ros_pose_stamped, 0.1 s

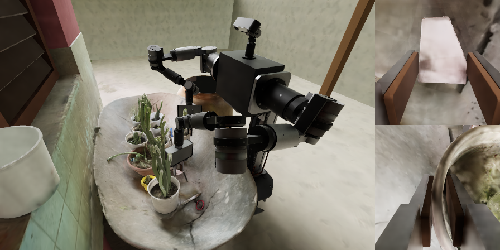R 332 33 156, 22 67 -71, 97 -21 10, 9. L 454 189 61, 5 0 -100, -95 -32 -4, 34. Camera 630 815 791, -28 -78 -56, -94 34 0
right_pose: {position: {x: 0.3322, y: 0.0334, z: 0.1558}, orientation: {x: -0.709, y: -0.595, z: -0.323, w: 0.200}}
right_gripper: {position: 0.0090}
left_pose: {position: {x: 0.4541, y: 0.1887, z: 0.0612}, orientation: {x: -0.812, y: 0.584, z: -0.019, w: 0.012}}
left_gripper: {position: 0.0342}

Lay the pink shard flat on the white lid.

right_pose: {position: {x: 0.3366, y: 0.0514, z: 0.1559}, orientation: {x: -0.716, y: -0.585, z: -0.326, w: 0.195}}
right_gripper: {position: 0.0000}
left_pose: {position: {x: 0.4309, y: 0.2144, z: 0.0784}, orientation: {x: -0.723, y: 0.691, z: 0.008, w: -0.011}}
left_gripper: {position: 0.0306}
